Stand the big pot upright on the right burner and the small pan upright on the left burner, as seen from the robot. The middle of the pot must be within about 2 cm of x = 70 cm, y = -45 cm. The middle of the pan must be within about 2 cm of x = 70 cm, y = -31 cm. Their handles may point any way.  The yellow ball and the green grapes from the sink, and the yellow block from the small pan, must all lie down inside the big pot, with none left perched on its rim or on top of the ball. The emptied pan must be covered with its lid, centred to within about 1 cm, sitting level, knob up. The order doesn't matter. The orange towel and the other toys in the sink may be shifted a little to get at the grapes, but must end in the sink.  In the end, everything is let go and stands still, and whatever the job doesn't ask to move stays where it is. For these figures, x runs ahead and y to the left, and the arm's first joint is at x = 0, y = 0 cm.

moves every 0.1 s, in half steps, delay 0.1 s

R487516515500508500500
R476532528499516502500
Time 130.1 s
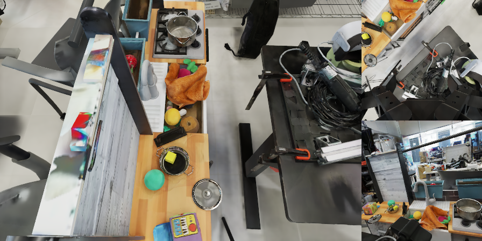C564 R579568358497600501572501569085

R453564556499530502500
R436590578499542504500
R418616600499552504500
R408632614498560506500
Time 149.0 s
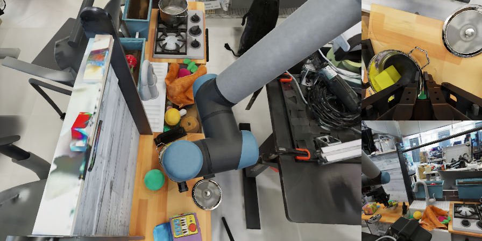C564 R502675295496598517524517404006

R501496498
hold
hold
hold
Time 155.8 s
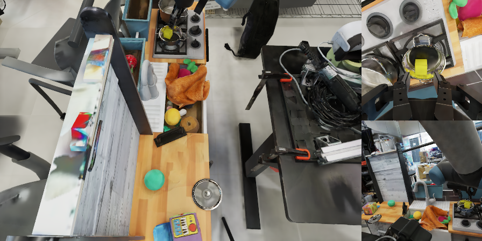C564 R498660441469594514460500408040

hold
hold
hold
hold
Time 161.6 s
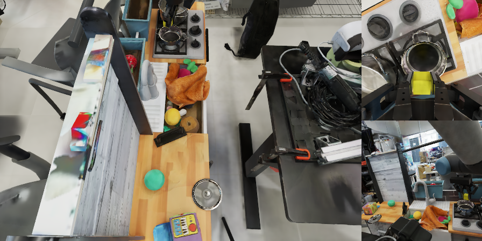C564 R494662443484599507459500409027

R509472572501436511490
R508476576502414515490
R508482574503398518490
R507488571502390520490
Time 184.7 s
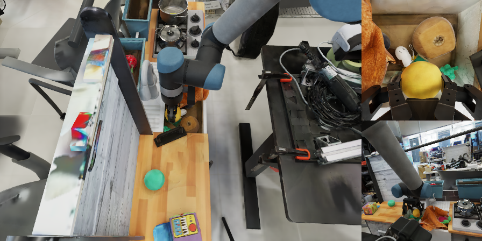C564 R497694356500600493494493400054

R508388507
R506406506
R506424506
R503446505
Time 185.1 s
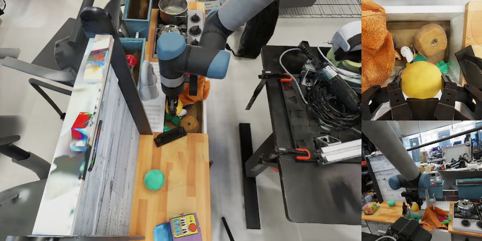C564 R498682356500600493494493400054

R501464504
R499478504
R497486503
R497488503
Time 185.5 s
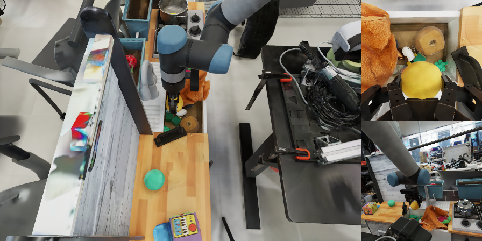C564 R499677357500600493494493400054

R497492501
R497494501
hold
hold
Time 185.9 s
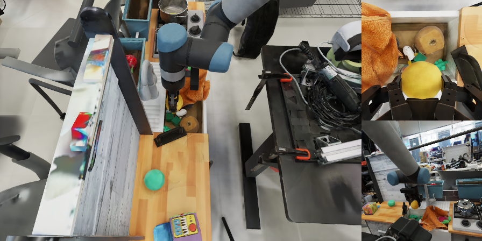C564 R499676357500600493494493400054

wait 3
R504484514
R510464528
R516432562499502502490
R524406589
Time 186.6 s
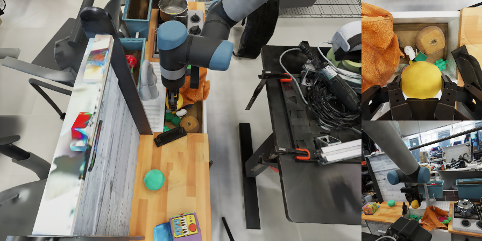C564 R499674358500600493494493400054

R524408629505510512490
R523416660507516519490
R517436686512524527490
R514454702515530534490
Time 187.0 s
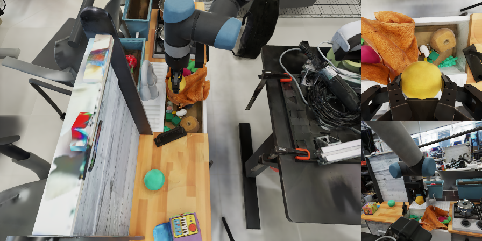C564 R501664372496600494491494401054

R511468711517534539490
R510474717517536541490
R509478719518536541490
R508480721518536541490
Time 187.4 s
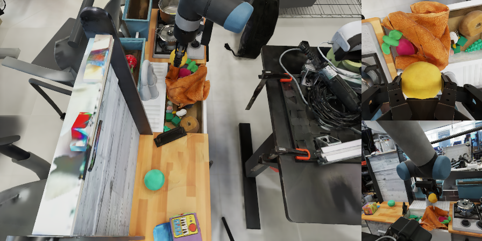C564 R502659397480598503478498402054

R506484720517534539490
R502488721515532538490
R496494719513528531490
R488496718510524528490
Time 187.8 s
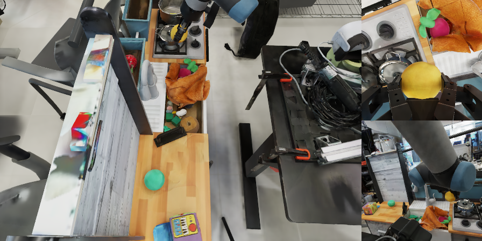C564 R503656424465593514465500406054

R478500717509518519490
R468504716506512514490
R461508710503508509490
R457510703501504504490
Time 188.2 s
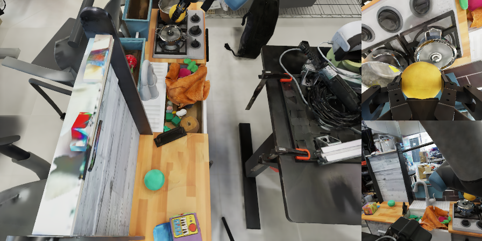C564 R500655450458588521457500410054

R458522675
R461534651
R466548607
R473562571
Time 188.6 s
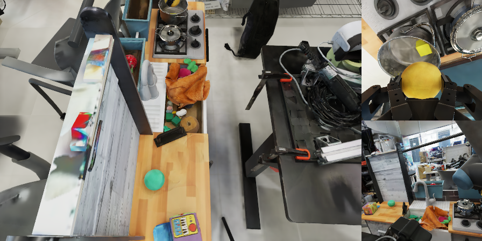C564 R495657472457588522456500410054

R478570543
R482574524
R485572514
R487566508
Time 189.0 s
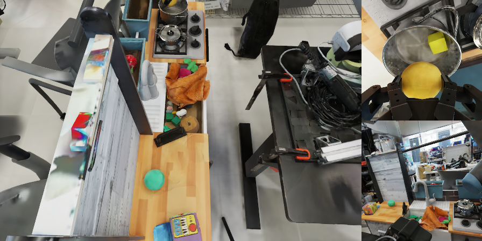C564 R492664479457588521456500410054

R490550505
R493536502
R494524498500500500514
R497516497500500500510
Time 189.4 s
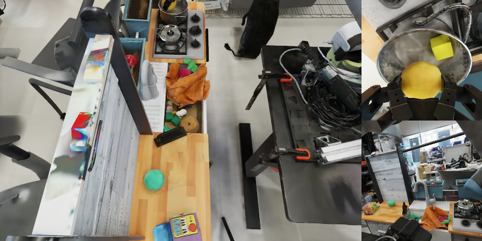C564 R491669480457588521456500410054

R497512497500500500510
R497508497500500500510
R499506497500500500509
hold
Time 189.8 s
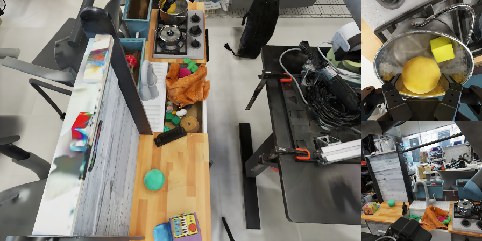C564 R491671480457588521455500410065

hold
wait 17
R510478495
R520456490
R539424477500496500500
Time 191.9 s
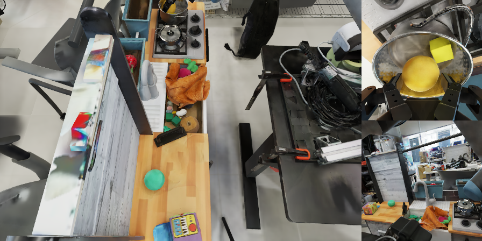C564 R491670480457588522456500410064

R553400466500494500500
R556408429501468496495
R554424395500442492495
R544454365502416488490
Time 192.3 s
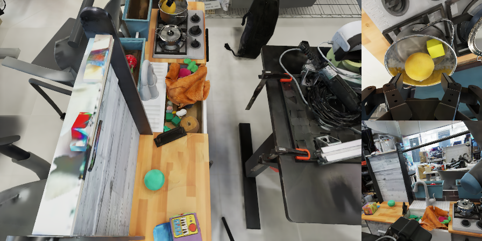C564 R496660476456588520460501408064

R538478344502400486490
R533496334502390486489
R529504329502384486490
R527510326502382486488
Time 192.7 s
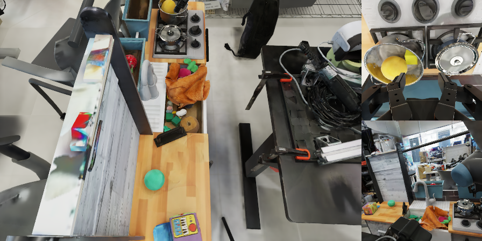C564 R501656459457590504497503400054

R527512326500380485490
R528512324500380485488
R528512324500380485489
R528512324501380484489
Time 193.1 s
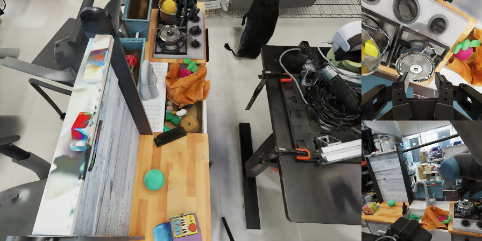C564 R504657438466593485545502411044

R528512324503380484490
R528514322503380484488
R529516320503380484490
R530522310501384484487
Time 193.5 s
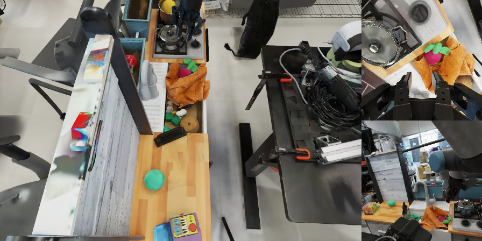C564 R508659417483595473583498444034

R531528300500386485488
R530538291500400487486
R529546287502412488487
R526556284500432492486
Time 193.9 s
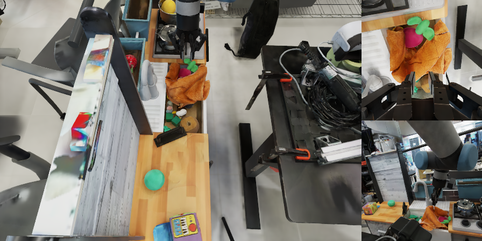C564 R511662394503595470599493487022

R523566285500450494488
R521574293499468496488
R521580301501482496489
R519574326501492498490
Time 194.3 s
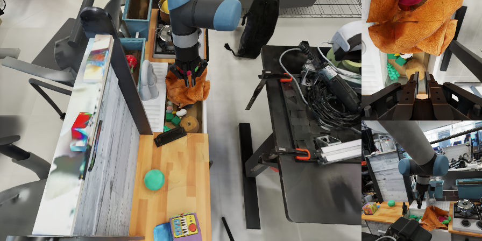C564 R513669369512595473599490510010

R517568346501496498492
R513556378501498498494
R512546403
R510534436
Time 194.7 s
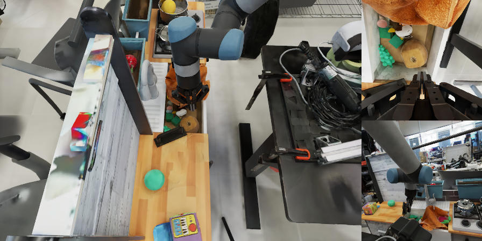C564 R515676350513596473599490513002

R507524458
R505516477
R504512487
R505510491
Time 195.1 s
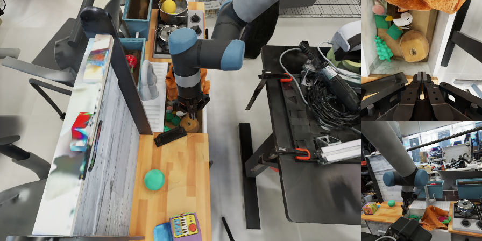C564 R516678345513596474599490513001

R504510493
R504510495
R503506497
R501504498
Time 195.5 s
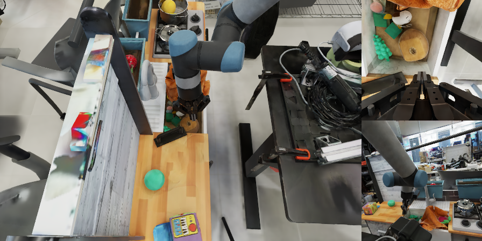C564 R516679344514595474599489513001

hold
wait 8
R501518496
R506538489
R509560484
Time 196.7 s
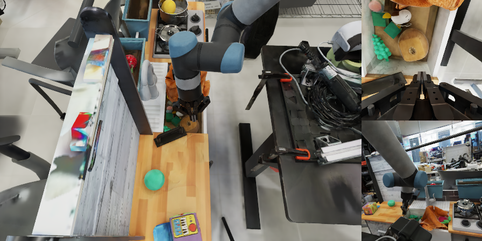C564 R516680343514595473599489513001

R511576478
R514576477
R513572479
R512560483
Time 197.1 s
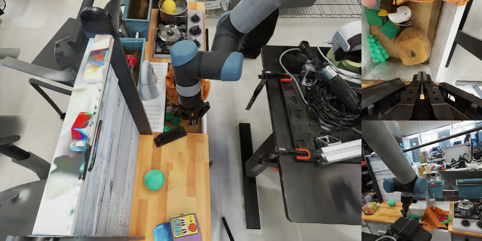C564 R517687342514595474599490513001

R511552485
R509544486
R508540488
R503532497499506502499
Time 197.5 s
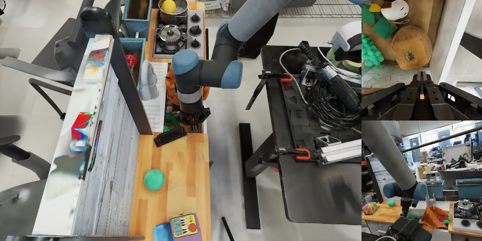C564 R518693340514595474599489513001

R500524506500510506499
R495516515501516509499
R493512521503518511499
R488508524505522512499
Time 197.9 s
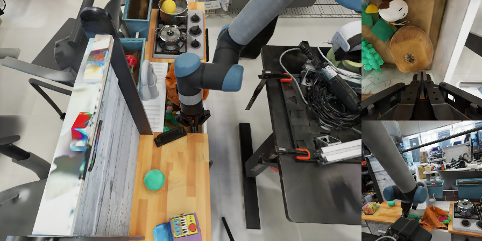C564 R517696340511596473599492510001

R486506525505522510499
R483506526506524508499
R483506526506526508499
R487506529506526506499
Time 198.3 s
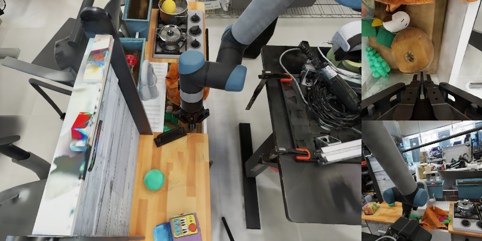C564 R515696343504597475600496501001

R488506532507528504499
R494506534506524500499
R499506535505522497499
R503502537503522497499
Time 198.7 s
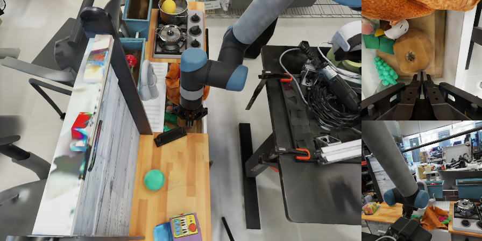C564 R513696347499597477599499490001

R504498535503520497499
R498480520498522499499
R492462506495524503499
R480456496486542498499
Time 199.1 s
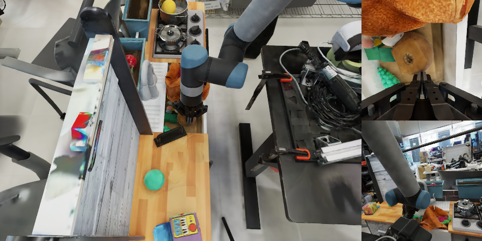C564 R513696350498598478598498481001

R471456491480560496499
R465466491474576490499
R461474492471588487499
R456482494469594484499
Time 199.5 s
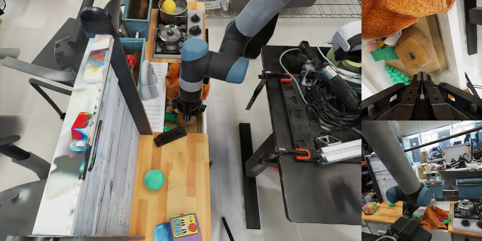C564 R510691349494596472592494461001

R456488494470596482499
R454498492469596480499
R455504490469596478499
R454514488468596475499
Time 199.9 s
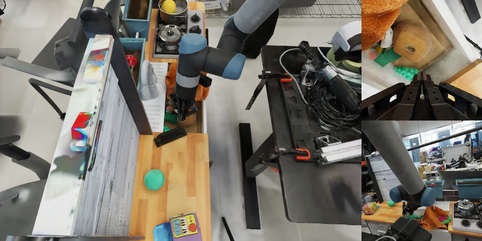C564 R504689348488592464569481430001

R452522485469596473499
R452532481469594471499
R452538479470594470499
R458536481473580473499
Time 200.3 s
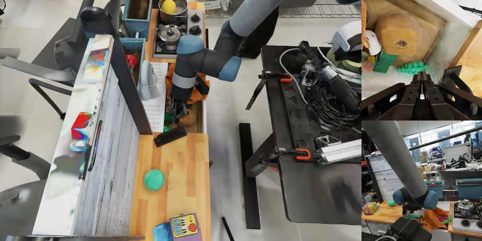C564 R499691346482589458534466412001

R466534483476568478499
R477524486484548484499
R487518489490530491499
R494512494495516494499
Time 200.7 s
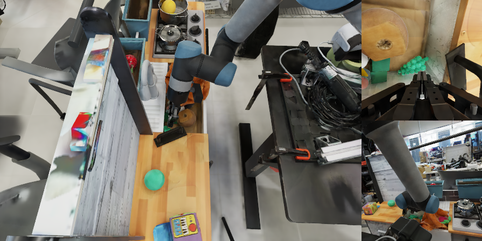C564 R494695345477587455504455411001

R497508495497508497499
R499506496
R501504496
R501504496
